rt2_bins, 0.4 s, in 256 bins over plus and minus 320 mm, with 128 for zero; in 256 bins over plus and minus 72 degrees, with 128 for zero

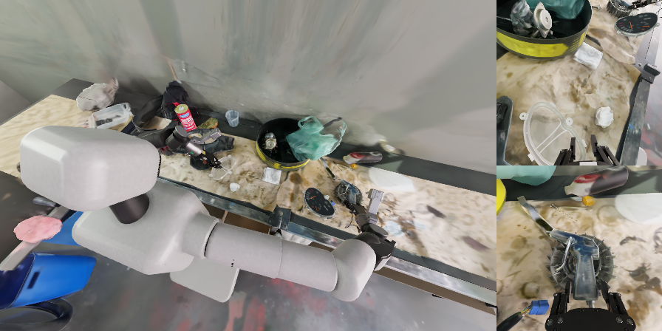R 400 -731 57, 76 -7 -65, -10 -100 -1, 49. L 364 -2 123, 14 -58 -80, -84 -49 21, 26. Camera -21 -293 850, 50 16 -85, 31 -95 0

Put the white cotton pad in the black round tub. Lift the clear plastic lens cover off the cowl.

0 124 128 147 127 128 128 0 123 129 121 142 127 125 168
